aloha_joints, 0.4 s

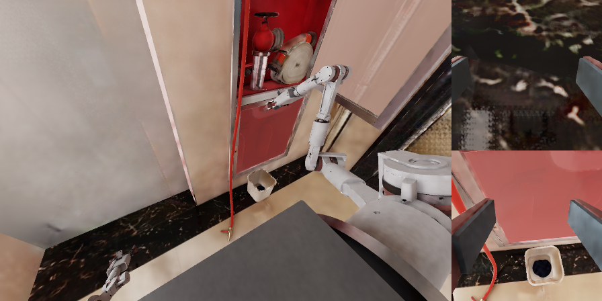R joints 148 -54 -75 -102 30 120 -4, 630 -576 880, 72 -7 -69, -9 -100 0, 60. L joints -109 -98 63 -16 23 -14 6, 641 402 129, 73 1 -68, 0 -100 -2, 78. Torso joints 257. Base. Head -29 41. Camera 102 -27 1220, 66 -35 -66, -47 -88 0
[-1.905, -1.705, 1.096, -0.271, 0.408, -0.249, 0.097, 1.00, 2.587, -0.951, -1.310, -1.773, 0.532, 2.088, -0.075, 0.77, 0.257, 0.000, 0.000, 0.000, -0.498, 0.719]

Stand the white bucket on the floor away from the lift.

[-1.903, -1.705, 1.096, -0.281, 0.411, -0.251, 0.095, 1.00, 2.539, -0.950, -1.290, -1.789, 0.540, 2.071, -0.076, 0.88, 0.257, 0.000, 0.000, -0.001, -0.497, 0.721]
